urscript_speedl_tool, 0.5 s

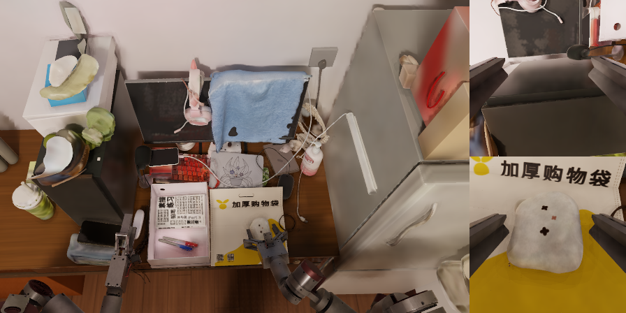R 112 1297 441, -16 64 75, 98 0 21, 81. L -290 1062 385, 7 5 100, -8 100 -5, 82. Camera 1322, 1 87 49, 100 -1 0

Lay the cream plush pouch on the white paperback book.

speedl(in_tool([-0.010, 0.000, 0.006, 0.00, -0.02, 0.00]), a=5) # right
rq_move(34) # right
speedl(in_tool([0.000, 0.000, 0.000, 0.00, 0.00, 0.00]), a=5) # left
rq_move(0) # left
